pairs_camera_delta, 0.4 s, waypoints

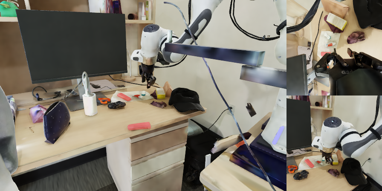R 17 -69 1029, -6 67 74, 52 65 -55, 51. Camera 446, 0 -93 -37

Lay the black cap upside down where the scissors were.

position x=+86 y=-10 z=-32 rotation rx=+13.9 ry=-7.3 rz=-17.8 grip=+1
